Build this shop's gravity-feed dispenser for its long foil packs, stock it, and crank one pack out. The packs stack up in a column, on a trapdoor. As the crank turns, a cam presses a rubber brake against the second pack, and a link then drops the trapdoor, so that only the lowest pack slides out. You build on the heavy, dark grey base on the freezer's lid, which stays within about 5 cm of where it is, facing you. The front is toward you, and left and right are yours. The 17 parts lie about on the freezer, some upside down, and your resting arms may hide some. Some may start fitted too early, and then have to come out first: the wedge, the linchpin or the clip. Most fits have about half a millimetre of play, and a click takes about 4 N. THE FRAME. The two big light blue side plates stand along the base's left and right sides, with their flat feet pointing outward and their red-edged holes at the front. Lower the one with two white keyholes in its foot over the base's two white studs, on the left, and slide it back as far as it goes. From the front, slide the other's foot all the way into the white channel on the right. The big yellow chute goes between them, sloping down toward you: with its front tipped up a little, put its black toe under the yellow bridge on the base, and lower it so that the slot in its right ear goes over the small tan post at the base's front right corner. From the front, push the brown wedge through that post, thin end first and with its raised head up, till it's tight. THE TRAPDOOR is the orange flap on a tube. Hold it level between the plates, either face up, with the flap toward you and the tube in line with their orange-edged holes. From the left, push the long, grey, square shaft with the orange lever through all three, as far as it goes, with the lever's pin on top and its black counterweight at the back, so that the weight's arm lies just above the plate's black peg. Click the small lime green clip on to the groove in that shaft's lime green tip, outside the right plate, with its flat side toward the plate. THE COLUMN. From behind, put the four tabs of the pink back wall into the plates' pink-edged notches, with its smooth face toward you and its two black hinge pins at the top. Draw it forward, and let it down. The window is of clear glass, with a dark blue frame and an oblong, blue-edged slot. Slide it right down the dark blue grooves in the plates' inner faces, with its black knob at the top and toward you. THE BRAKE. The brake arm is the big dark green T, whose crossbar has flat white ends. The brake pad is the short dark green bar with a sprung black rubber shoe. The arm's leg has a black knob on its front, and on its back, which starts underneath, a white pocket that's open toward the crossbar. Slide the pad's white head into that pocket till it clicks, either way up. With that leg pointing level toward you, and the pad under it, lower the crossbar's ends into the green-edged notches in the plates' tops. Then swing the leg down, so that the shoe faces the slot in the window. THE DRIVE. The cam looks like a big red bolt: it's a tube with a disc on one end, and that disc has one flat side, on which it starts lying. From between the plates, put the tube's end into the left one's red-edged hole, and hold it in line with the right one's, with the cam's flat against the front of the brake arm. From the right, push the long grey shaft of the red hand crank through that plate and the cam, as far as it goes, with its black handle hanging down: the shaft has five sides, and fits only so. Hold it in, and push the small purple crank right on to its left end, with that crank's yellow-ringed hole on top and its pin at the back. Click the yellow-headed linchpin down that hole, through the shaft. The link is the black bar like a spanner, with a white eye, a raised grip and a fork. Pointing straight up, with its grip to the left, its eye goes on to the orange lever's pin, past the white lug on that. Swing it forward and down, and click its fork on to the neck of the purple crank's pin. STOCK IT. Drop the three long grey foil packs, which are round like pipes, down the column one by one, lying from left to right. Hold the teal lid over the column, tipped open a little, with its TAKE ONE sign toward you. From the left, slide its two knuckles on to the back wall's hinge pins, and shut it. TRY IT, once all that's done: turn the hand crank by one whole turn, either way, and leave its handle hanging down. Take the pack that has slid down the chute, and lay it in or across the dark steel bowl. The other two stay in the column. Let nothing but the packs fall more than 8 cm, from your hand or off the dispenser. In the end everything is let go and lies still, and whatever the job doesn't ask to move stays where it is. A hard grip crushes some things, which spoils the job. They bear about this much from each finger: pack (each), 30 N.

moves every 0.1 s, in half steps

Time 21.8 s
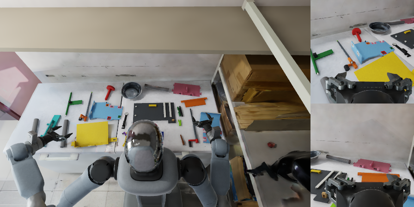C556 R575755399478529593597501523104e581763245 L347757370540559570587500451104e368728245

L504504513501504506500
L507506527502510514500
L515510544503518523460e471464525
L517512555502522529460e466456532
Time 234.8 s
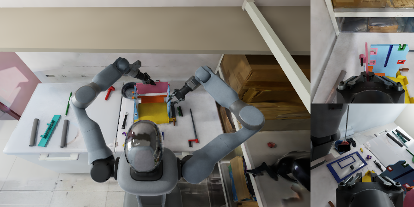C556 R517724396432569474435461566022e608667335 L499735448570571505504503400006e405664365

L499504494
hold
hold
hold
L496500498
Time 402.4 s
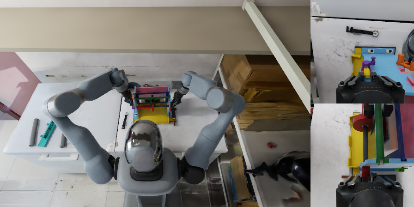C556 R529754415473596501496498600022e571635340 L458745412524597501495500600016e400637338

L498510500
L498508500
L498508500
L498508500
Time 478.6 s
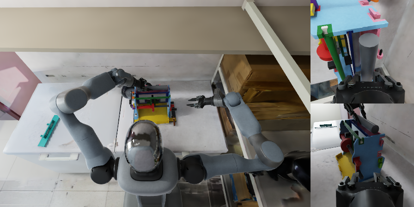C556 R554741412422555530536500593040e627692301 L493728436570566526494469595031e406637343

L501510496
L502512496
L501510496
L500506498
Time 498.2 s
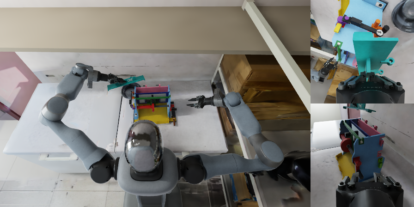C556 R554741412422555530536500593040e627692301 L449716443589543515472526592007e378662345

L545488492500510500494
L544494489500508500494
L556496487500510502494e514500514
L577492480500516502494e522498521
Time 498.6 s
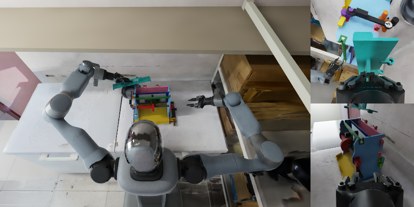C556 R554741412422555530536500593040e627692301 L458715442589544509477526594007e382661347

L548494488500510500494
L544506487498510502494
L557512483498512504494
L573512477499516504494
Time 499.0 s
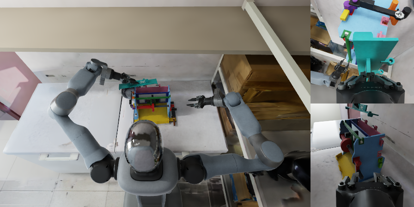C556 R554741412422555530536500593040e627692301 L471715438589545500486526595007e387660352

L544504485500510502494
L536514488500506502494
L538520487499508504494e508510513
L542520483498510504494e512512518
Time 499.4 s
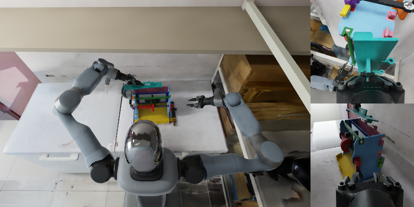C556 R554741412422555530536500593040e627692301 L478718436588547496491526596007e390661354

L534516488498506502494
L525516493500504502494
L519512494
L515512496
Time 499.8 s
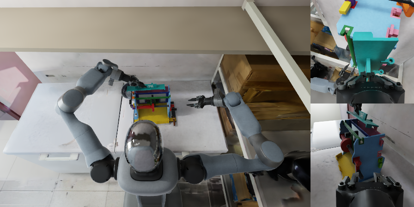C556 R554741412422555530536500593040e627692301 L483721434587548492493527596007e392662357

L510512497
L512514498
L512512498
L512510498
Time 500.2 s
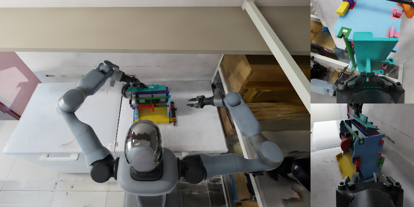C556 R554741412422555530536500593040e627692301 L484723434587548492493527596007e392663357

L512510500e497514508
L510508499e497514506
L504502499
hold
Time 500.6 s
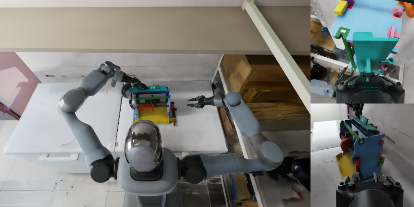C556 R554741412422555530536500593040e627692301 L486725434587548492494527596007e392664358

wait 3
L502496498
L506494497500502500494
L510496497
L514498500
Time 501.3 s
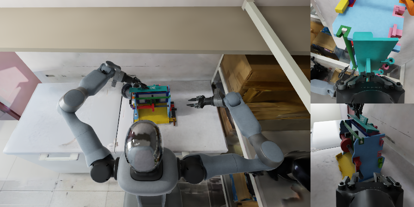C556 R554741412422555530536500593040e627692301 L487724434587548491494527596007e392664358

L512500502
L512500502
L512502502
L510500501
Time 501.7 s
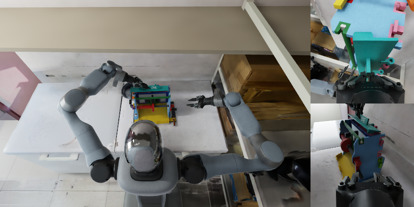C556 R554741412422555530536500593040e627692301 L489724434587548491495527596007e393664359

L512500500
L514500500e499510506
L512500502e499510506
L510500501
